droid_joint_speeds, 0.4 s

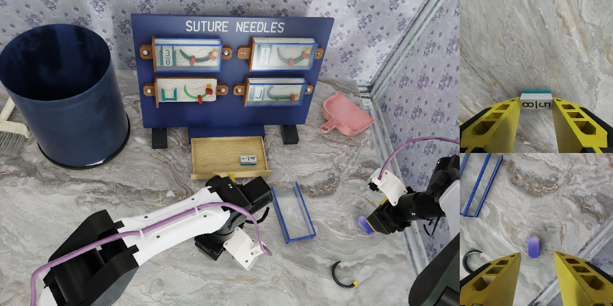R joints -35 100 69 -54 -19 -75, 302 -449 71, 26 21 -94, 65 -76 0, 46. L joints -58 133 107 -64 -1 72, 252 -67 18, 1 0 -100, -79 62 -1, 41. Camera -1 2 841, 51 -11 -85, -4 -99 11

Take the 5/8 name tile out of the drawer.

[-0.02, 0.03, -0.10, 0.14, -0.01, -0.07, 0.51, 0.00, -0.01, -0.01, 0.01, -0.01, 0.00, 0.33]
